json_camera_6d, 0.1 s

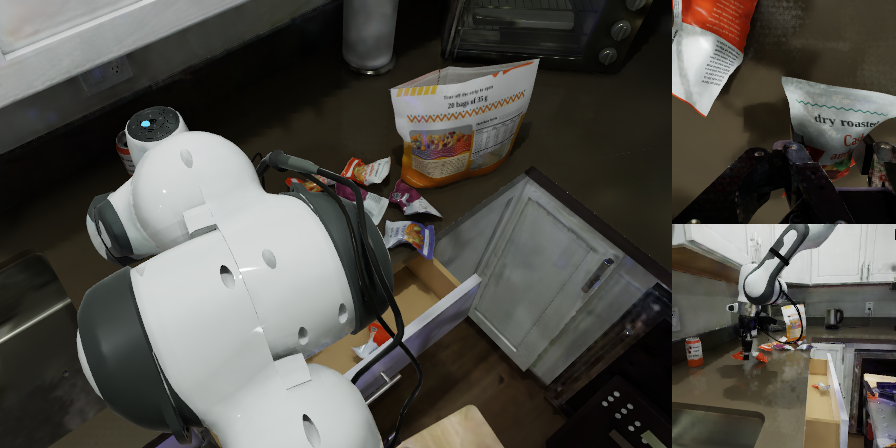R -266 23 1008, -7 45 89, -38 81 -44, 38. Camera 911, 0 -56 -83
{"arm": {"position": [-0.266, 0.023, 1.008], "rotation": [0.924, 0.365, -0.118, -0.378, 0.813, -0.444], "gripper": 0.038}}

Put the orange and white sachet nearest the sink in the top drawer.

{"arm": {"position": [-0.256, 0.032, 0.981], "rotation": [0.914, 0.400, -0.073, -0.390, 0.814, -0.431], "gripper": 0.000}}
